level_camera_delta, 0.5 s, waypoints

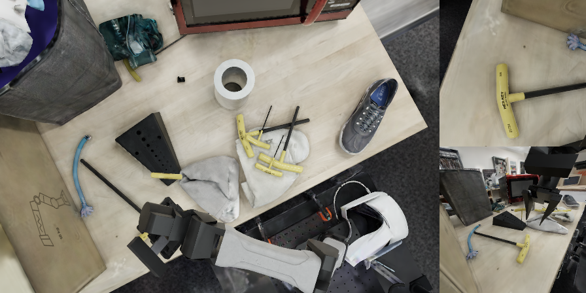R -134 798 -147, -53 81 -24, -63 -19 76, 52. Camera 896, 0 100 4, 100 0 0

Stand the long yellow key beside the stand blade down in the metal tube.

R507522491497496491501
